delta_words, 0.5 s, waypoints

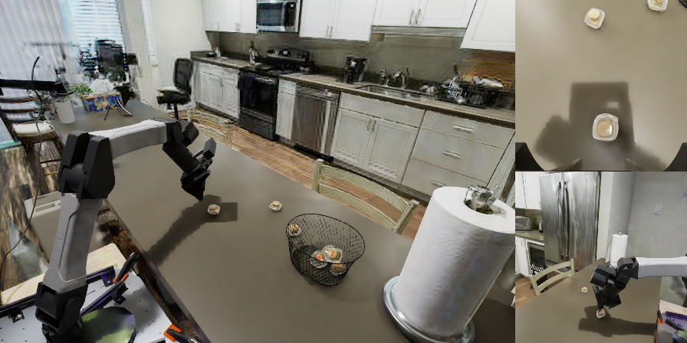R -175 496 744, 59 81 5, 6 2 -100, 48. Camera 578, 2 48 88, 100 -3 0

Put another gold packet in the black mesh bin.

R left 1 down 8 near 2 tipnear 1 close 1
